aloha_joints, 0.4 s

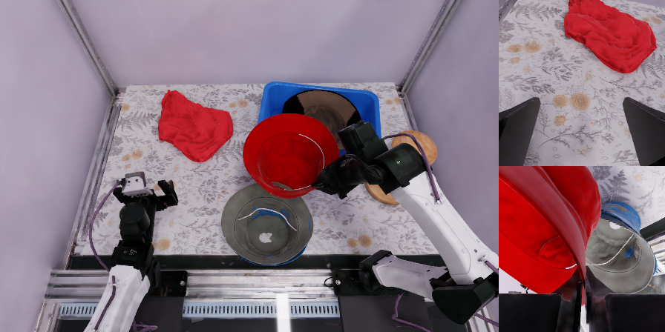R joints 30 65 75 -72 -3 83, 190 -143 261, 39 27 -88, -70 -53 -48, 2. L joints -7 21 0 13 -9 -10, 259 308 128, 99 7 -14, 9 -98 15, 92. Camera -186 16 976, 51 1 -86, 0 -100 -2
[-0.119, 0.371, -0.001, 0.220, -0.161, -0.181, 1.00, 0.524, 1.129, 1.303, -1.264, -0.050, 1.448, 0.02]

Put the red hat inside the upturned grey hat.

[-0.119, 0.371, -0.001, 0.220, -0.161, -0.181, 1.00, 0.722, 1.016, 1.285, -1.330, -0.109, 1.411, 0.00]
